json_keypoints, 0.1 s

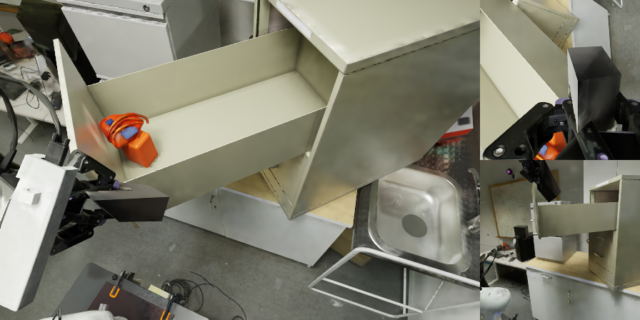R 264 -200 709, 53 -24 -82, -83 6 -55, 36. Camera 168 -448 1099, 51 22 -83, 39 -92 -1
{"arm": {"points": [200.5, -171.5, 806.7, 287.1, -201.5, 724.4, 240.5, -198.2, 693.3]}}

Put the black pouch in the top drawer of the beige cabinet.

{"arm": {"points": [247.2, -173.6, 823.7, 322.8, -207.6, 736.3, 306.3, -207.1, 724.2]}}
